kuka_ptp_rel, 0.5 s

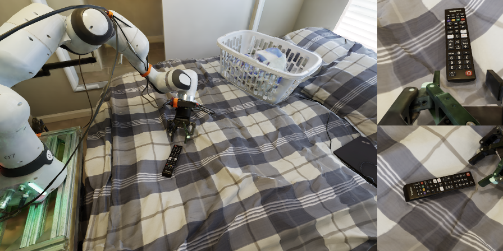R joints 48 65 -32 -85 -2 102 -30, 509 62 91, -40 -71 -58, -82 56 -10, 63. Camera 340 -493 779, 26 66 -71, 94 -33 3

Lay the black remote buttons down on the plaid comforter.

PTP_REL {A1 -1.01, A2 1.33, A3 0.51, A4 0.35, A5 0.24, A6 0.91, A7 0.42}
GRIP(59.5)
